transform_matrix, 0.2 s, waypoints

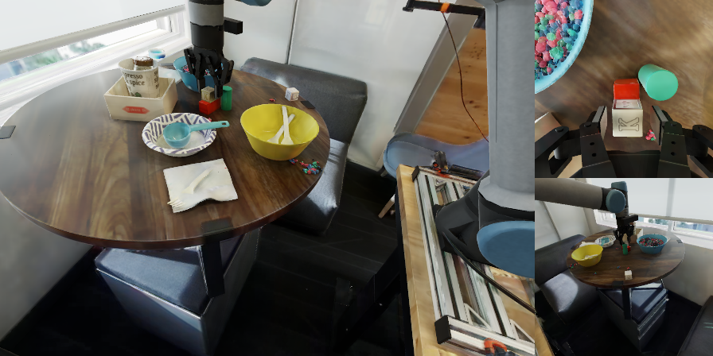R 707 -78 60, 0 0 -100, -98 18 0, 44. Camera 379 510 357, 17 -73 -67, -94 -32 11
matrix: -0.183 -0.983 -0.001 0.707 -0.983 0.183 0.000 -0.078 0.001 0.001 -1.000 0.060; gripper: 0.044

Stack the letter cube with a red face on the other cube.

matrix: -0.183 -0.983 -0.001 0.707 -0.983 0.183 -0.001 -0.079 0.001 0.001 -1.000 0.093; gripper: 0.050
